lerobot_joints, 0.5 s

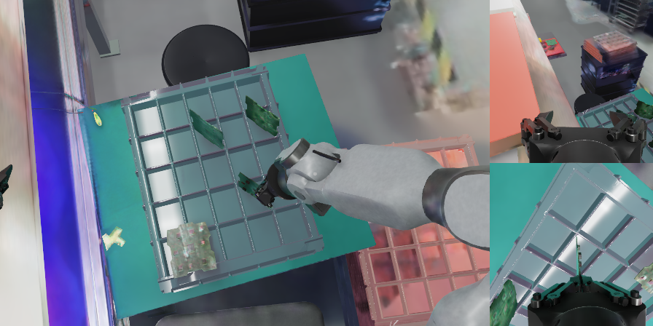R joints 72 71 -128 110 -49 20 -2, 471 -74 108, 25 25 -94, -73 69 -1, 4. L joints 34 74 -6 -115 -134 26 33, 414 333 532, 78 -22 -59, -27 -96 0, 89. Camera 124 -6 1216, 35 -3 -94, -10 -100 0
{"right_j1.pos": 72.3, "right_j2.pos": 70.9, "right_j3.pos": -127.8, "right_j4.pos": 110.0, "right_j5.pos": -49.1, "right_j6.pos": 20.4, "right_j7.pos": -1.8, "right_grip.pos": 4, "left_j1.pos": 33.6, "left_j2.pos": 74.2, "left_j3.pos": -6.5, "left_j4.pos": -115.2, "left_j5.pos": -134.0, "left_j6.pos": 26.3, "left_j7.pos": 32.9, "left_grip.pos": 100}

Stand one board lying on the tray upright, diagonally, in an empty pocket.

{"right_j1.pos": 71.7, "right_j2.pos": 70.6, "right_j3.pos": -127.7, "right_j4.pos": 109.6, "right_j5.pos": -49.4, "right_j6.pos": 20.9, "right_j7.pos": -1.7, "right_grip.pos": 19, "left_j1.pos": 33.6, "left_j2.pos": 74.2, "left_j3.pos": -6.5, "left_j4.pos": -115.2, "left_j5.pos": -134.0, "left_j6.pos": 26.3, "left_j7.pos": 32.9, "left_grip.pos": 100}
